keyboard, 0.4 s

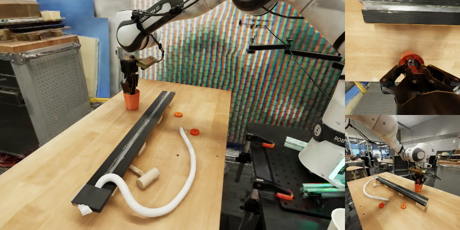R -174 364 837, 0 100 -1, -24 -1 -97, 27. Camera 429, 2 48 88, 100 -4 0

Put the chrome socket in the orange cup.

> a1 x23
